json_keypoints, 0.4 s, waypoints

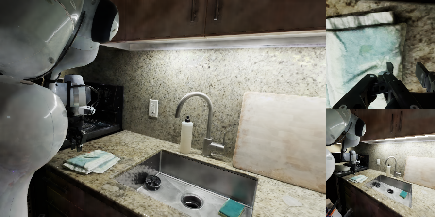R 452 444 62, 1 0 -100, -3 100 0, 40. Camera -65 -314 431, 86 49 -18, 50 -86 6
{"arm": {"points": [451.0, 443.7, 181.5, 452.8, 413.9, 61.5, 451.0, 473.7, 61.5]}}

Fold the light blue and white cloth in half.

{"arm": {"points": [447.3, 444.0, 137.0, 448.6, 414.0, 17.0, 447.9, 474.0, 17.0]}}
